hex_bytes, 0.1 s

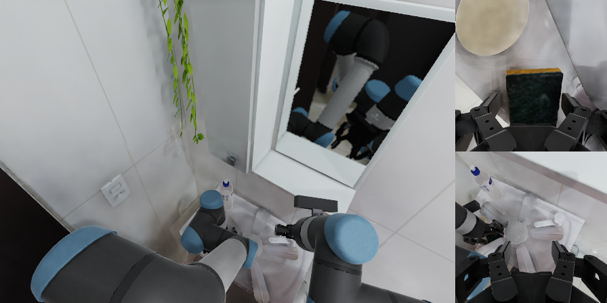R 179 622 291, -7 89 44, 99 12 -9, 54. L -23 944 368, 11 97 -20, 94 -4 34, 80. Camera 958, 0 72 70, 100 0 0

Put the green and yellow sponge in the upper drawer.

7FB8008018008008005D47FD800805800800800884
